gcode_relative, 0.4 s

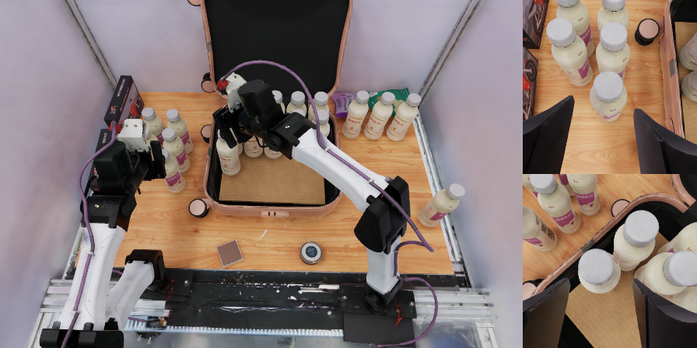R 353 118 283, 55 68 -49, 77 -63 0, 58. L 264 322 247, 92 5 -39, 6 -100 -1, 57. Camera -189 -25 961, 51 6 -86, 10 -100 -2

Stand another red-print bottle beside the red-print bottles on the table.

T1 G91 G1 X-0.3 Y0.2 Z0.8 A0.0 B0.0 C0.0 S58.2
T2 G91 G1 X0.0 Y0.0 Z0.0 A0.0 B0.0 C0.0 S56.5
